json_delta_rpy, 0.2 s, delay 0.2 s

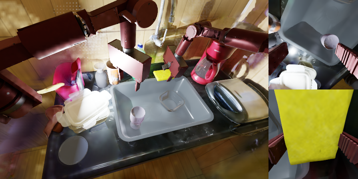R 774 -311 11, 17 7 -98, 97 17 18, 73. L 600 -58 138, 3 -5 -100, -76 -65 1, 86. Base. Head -8 48. Camera 221 -4 529, 65 -13 -75, -13 -99 7

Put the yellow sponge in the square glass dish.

{"right": {"grip": 0.68}, "left": {"position": {"x": 34.4, "y": 16.5, "z": 16.6}, "rotation": {"roll": -3.3, "pitch": -7.3, "yaw": 0.0}, "grip": 0.55}}
